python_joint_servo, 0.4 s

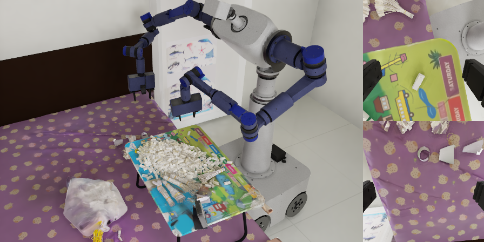R joints -17 30 50 -115 62 93 -34, 372 -443 285, 1 0 -100, 97 -26 1, 82. L joints -22 94 -13 -83 -82 85 27, 343 -29 368, -27 -30 -92, -92 36 15, 65. Camera 1279 1296 1452, -46 -68 -56, -83 56 0
right.servo_j([-0.293, 0.529, 0.880, -2.001, 1.085, 1.625, -0.596])
right.gripper.move(0.082)
left.servo_j([-0.387, 1.634, -0.224, -1.452, -1.438, 1.477, 0.475])
left.gripper.move(0.065)

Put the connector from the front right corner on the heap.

right.servo_j([-0.298, 0.530, 0.876, -1.998, 1.081, 1.623, -0.596])
left.servo_j([-0.439, 1.707, -0.021, -1.502, -1.242, 1.572, 0.761])
left.gripper.move(0.066)
